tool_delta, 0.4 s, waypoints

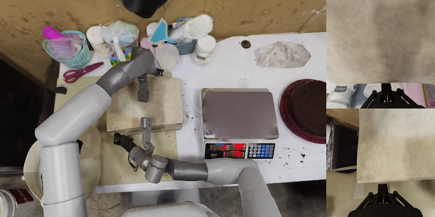R -196 854 162, -67 49 56, 64 76 10, 0. L -30 827 431, 19 94 29, -97 13 22, 0. Camera 975, 0 95 31, 100 0 0

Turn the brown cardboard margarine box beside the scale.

R507499503499503501500 L507489503502503502500
